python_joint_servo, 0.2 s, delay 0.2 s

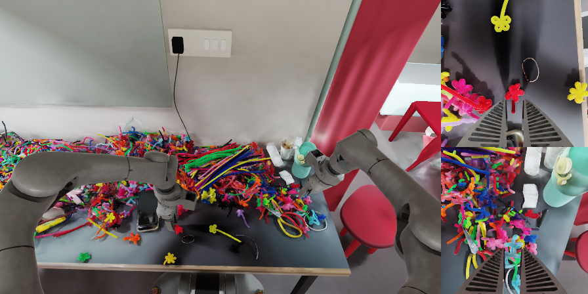R joints 8 -56 -96 -72 67 -68 27, 629 -367 107, 25 12 -96, 44 -90 1, 28. L joints -22 29 128 -94 -45 41 -49, 514 140 37, -1 0 -100, -99 12 1, 28. Camera -4 -22 962, 72 -1 -70, 2 -100 3
right.servo_j([0.148, -0.978, -1.684, -1.259, 1.162, -1.187, 0.474])
right.gripper.move(0.028)
left.servo_j([-0.383, 0.508, 2.238, -1.638, -0.780, 0.710, -0.847])
left.gripper.move(0.028)

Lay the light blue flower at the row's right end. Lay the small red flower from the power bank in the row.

right.gripper.move(0.025)
left.servo_j([-0.374, 0.503, 2.239, -1.638, -0.776, 0.710, -0.830])
left.gripper.move(0.020)
